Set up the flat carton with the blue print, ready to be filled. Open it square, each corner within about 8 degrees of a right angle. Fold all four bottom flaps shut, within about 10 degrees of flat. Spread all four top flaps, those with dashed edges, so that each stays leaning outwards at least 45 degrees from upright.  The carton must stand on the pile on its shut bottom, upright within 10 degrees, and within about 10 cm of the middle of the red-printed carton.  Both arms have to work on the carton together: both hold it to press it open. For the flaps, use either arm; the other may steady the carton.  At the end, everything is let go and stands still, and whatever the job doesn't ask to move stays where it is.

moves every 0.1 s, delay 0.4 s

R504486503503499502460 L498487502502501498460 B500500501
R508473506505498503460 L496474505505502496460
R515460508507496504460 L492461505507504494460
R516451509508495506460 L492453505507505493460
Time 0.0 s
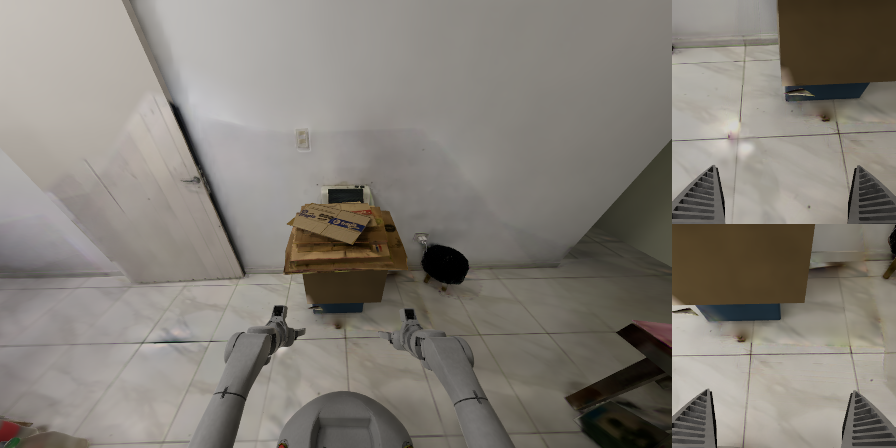C535 R558710347498587550600502500119e550605229 L448709351500586551600501498118e435605231 E500536

R519444509508495506460 L490446507508505493460
R517441509508494507460 L492442508508506492460
R513441510507494507473 L493443507506506493475
R510443509505495506495 L495445507504506493500
R504446508503495506500 L499448507502506493500
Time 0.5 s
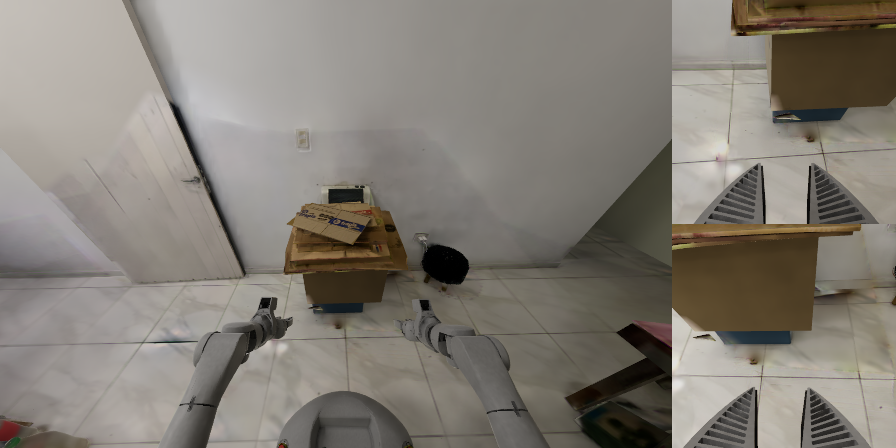C535 R563691352488580559599510507034e559605224 L446690355511579560599492492033e428602225 E500536

R501447510501494505500 L500449508501506494500
R499444511501494505500 L501446509501506495500
R499440512501494506500 L502443510501506495500
R497442512501494506500 L503443510501505494500
R498443512501495505500 L502444510500505495500
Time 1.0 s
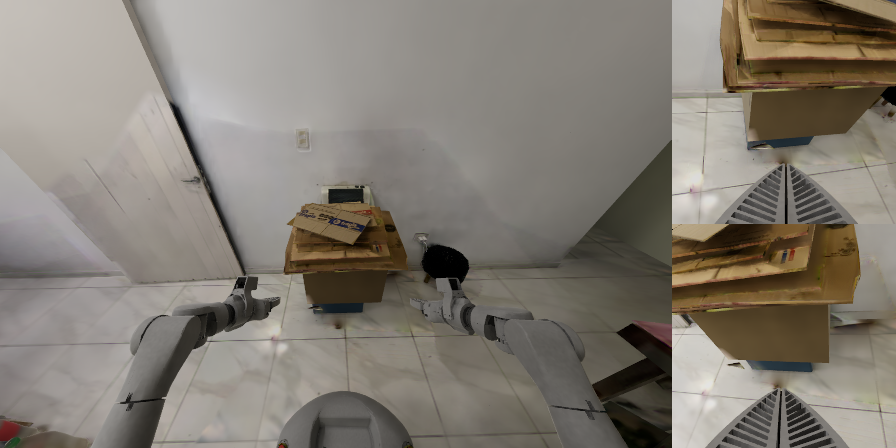C535 R568663356472572564596522517000e572604226 L443662358529571564596478481000e416598224 E500536

R504449509500496503500e564472521 L497451508500505497500e445456518
R505449508500496503500e558469521 L496450507499505497500e451455518
R506458508500497502500e542474518 L494459507500504498500e465465515
R508471508501498500500e526482513 L493472507e479476511
R506487505 L495488504
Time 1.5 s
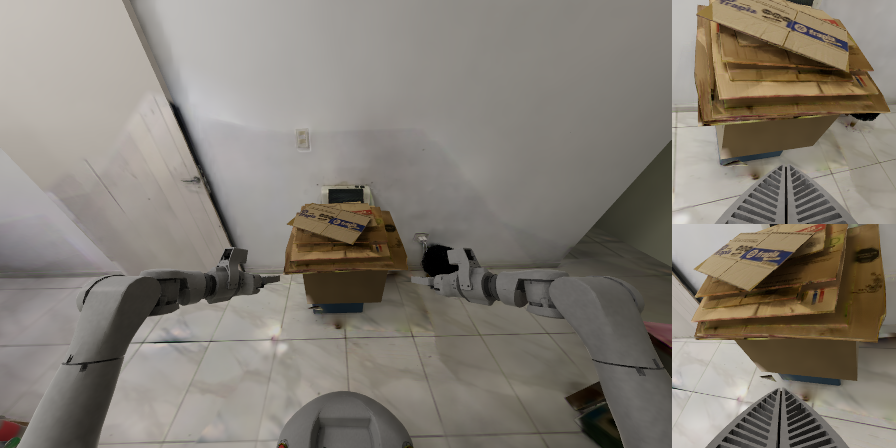C535 R565639360459567562591532526000e587602237 L446638362541567562591469473000e404592233 E500536

R503495503 L497496502
R500497502 L499498501
R500497501 L499498501
R500497501 L499498501
R500497501
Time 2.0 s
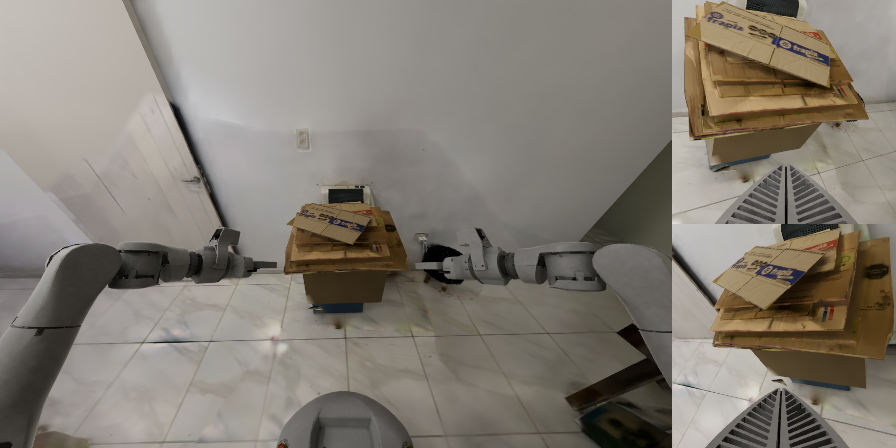C535 R566624362454566559589535530000e604592243 L446623364547566559588466468000e390578238 E500536

R500498501
hold
hold
B505502500
B509504498
B514506497
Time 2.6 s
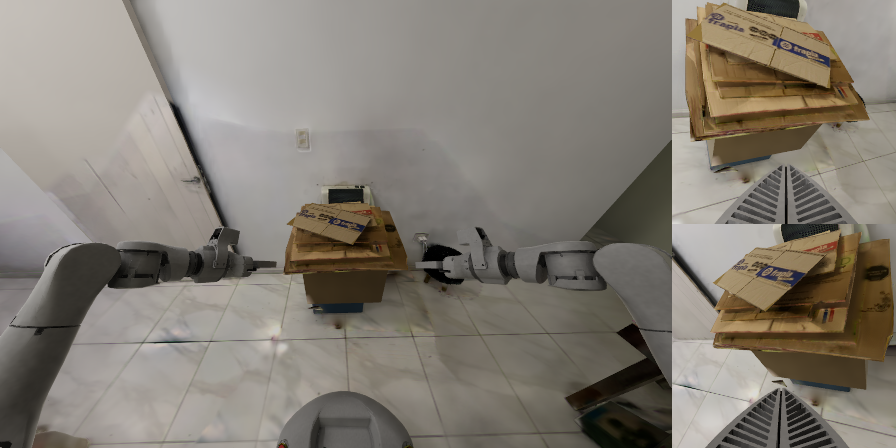C535 R566623363454566559589535530000e604592244 L446623364547566559588466468000e390578239 E500536

B517507496
B519508496
B520509496
B520509496
B520509496
B520509496
B520509495
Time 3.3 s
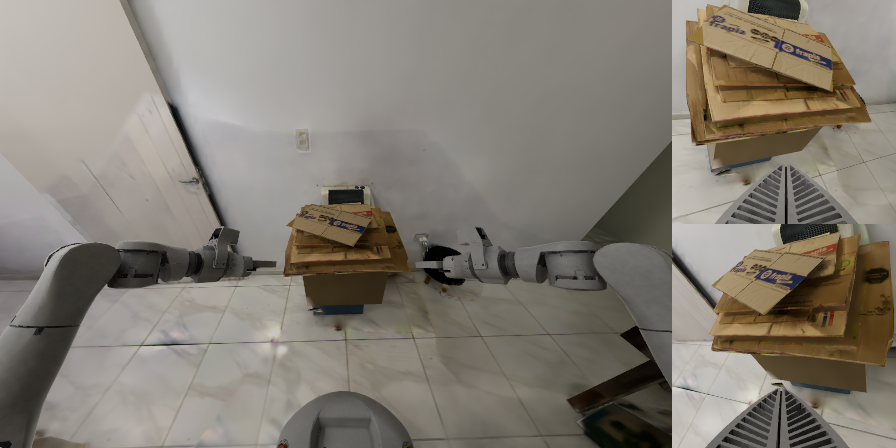C535 R568627364454566560589535530000e605596245 L448627366547566559588466468000e391582241 E500536

B520508495
B520508495
B520508495
B520509496
B520509496
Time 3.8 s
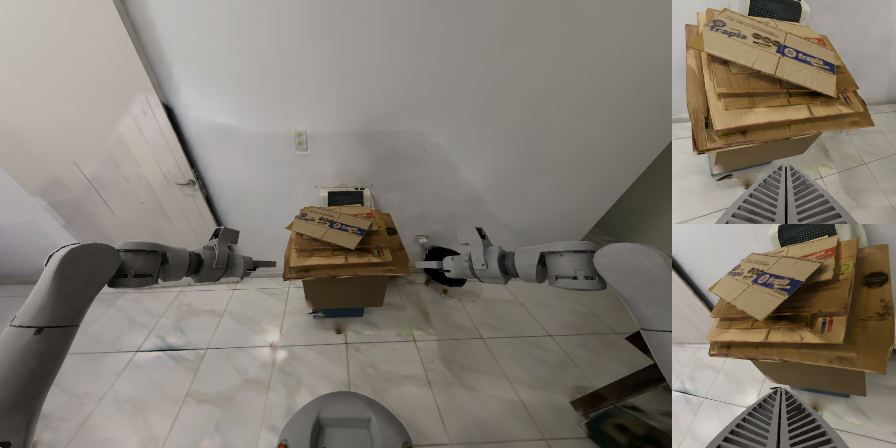C536 R568626364454566560589535530000e605595245 L448626366547566559588466468000e391581241 E500536

B520509496
B520509495
B520509495
B520509496
B520509496
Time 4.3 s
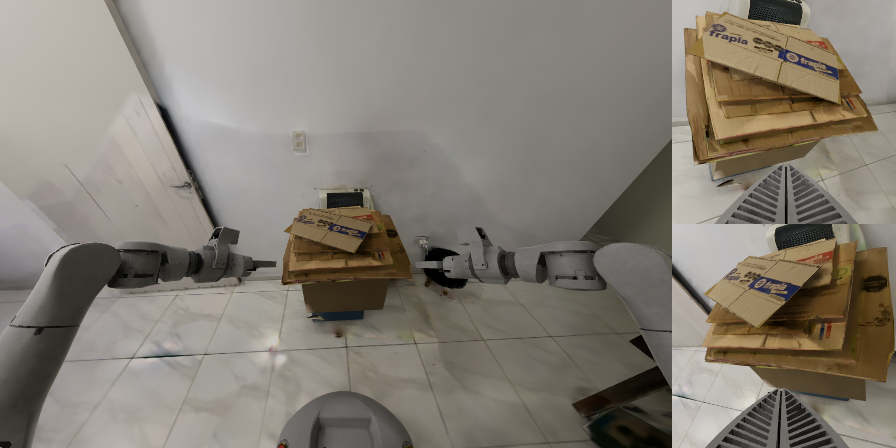C536 R568625365454566560589535530000e606594245 L448624366547566559588466468000e392580241 E500536

B520509496
B520509495
B520508495
B519508495
B519508496
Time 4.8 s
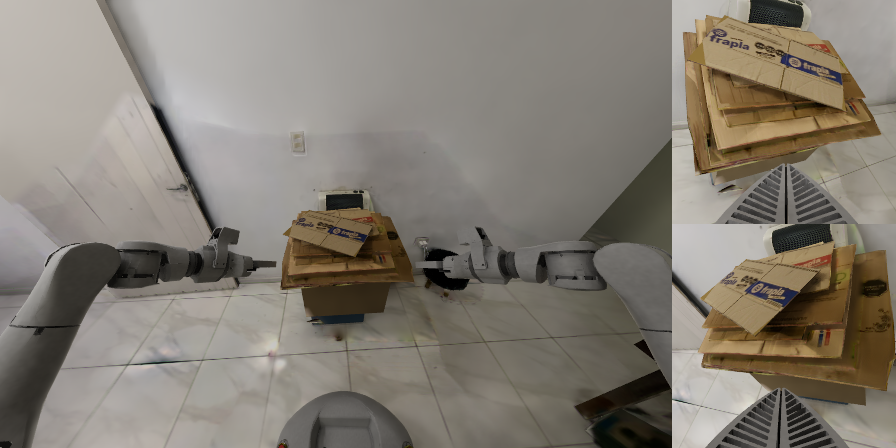C535 R567624364454566560589535530000e605593245 L447623366547566559588466468000e391579240 E500536

B519509496
B520509496
B520509495
B520509495
B520509495
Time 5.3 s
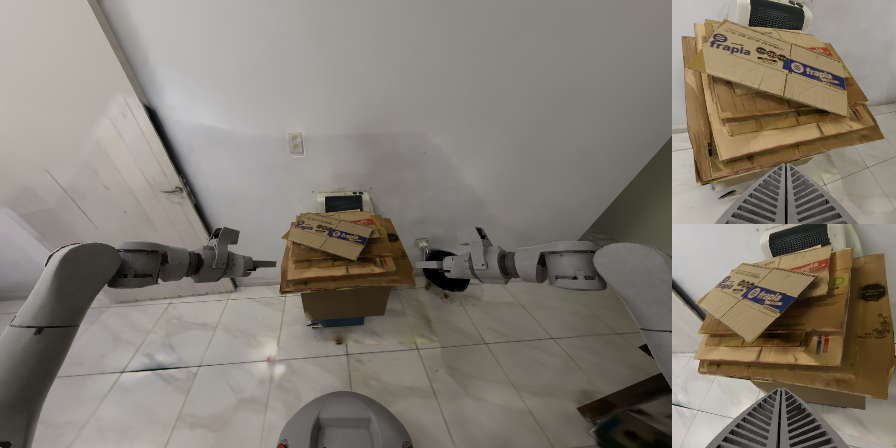C535 R566624365454566560589535530000e604593246 L446623368547566559588466468000e390579243 E500536

B520509495
B520509496
B520509496
B520509496
B520509495
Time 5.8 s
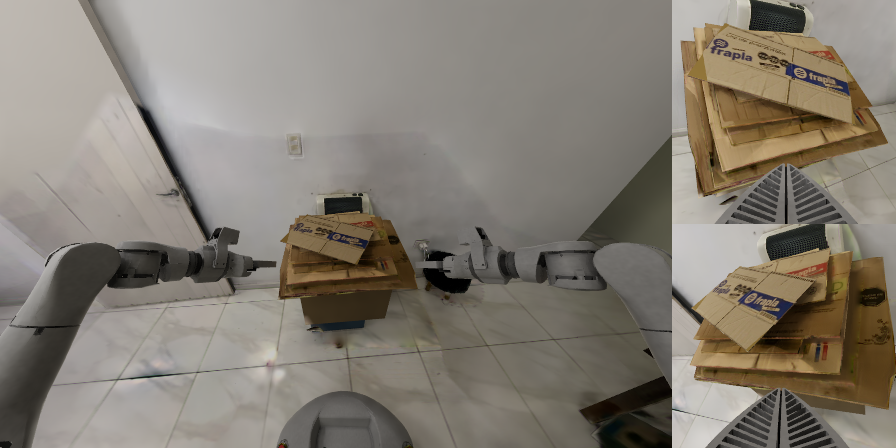C535 R565625363454566560589535530000e603594243 L445625365547566559588466468000e389580239 E500536

B520508495
B520508495
B520508496
B520509496
B520509496
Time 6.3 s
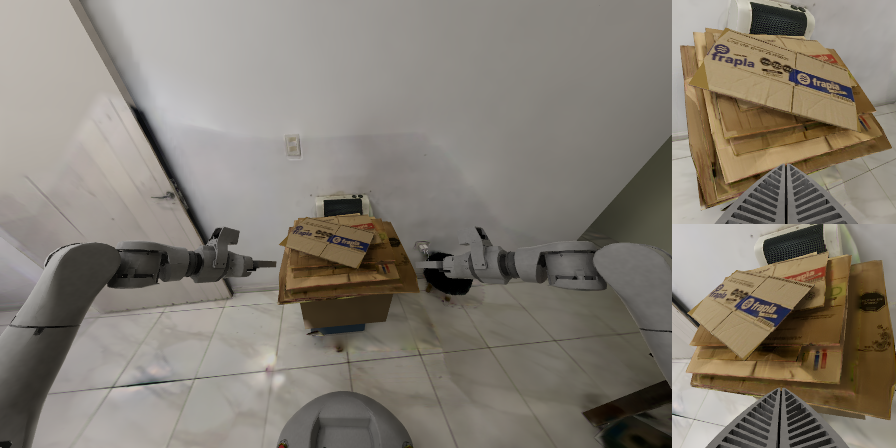C536 R568625363454566559589535530000e606594244 L448625364547566559588466468000e392580239 E500536

B520509495
B520509495
B520509495
B519509496
B519509496
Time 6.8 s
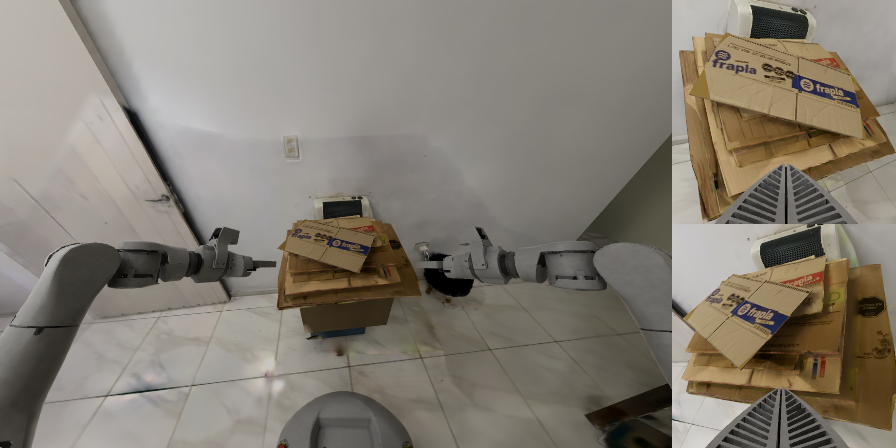C535 R568624365454566560589535530000e606593246 L448624367547566559588466468000e392579242 E500536

B519509495
B520509495
B520509496
B520509496
B520509496
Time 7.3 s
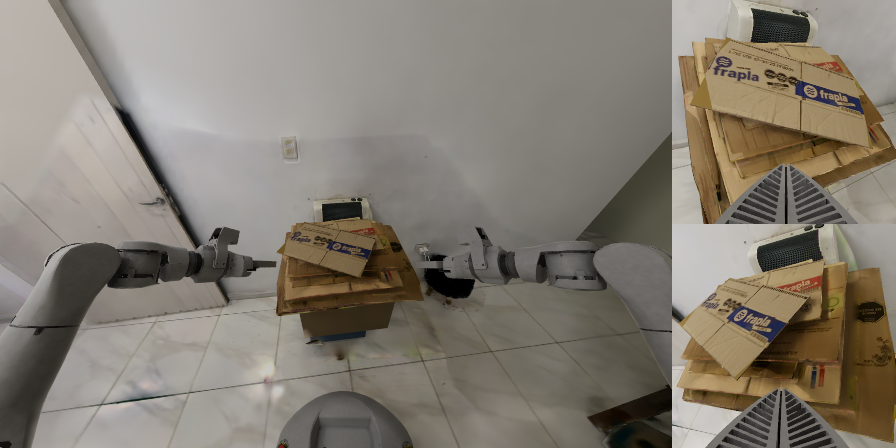C536 R565625363454566560589535530000e603595244 L445625365547566559588466468000e389580239 E500536

B520508495
B520508495
B520508495
B520509495
B520509496
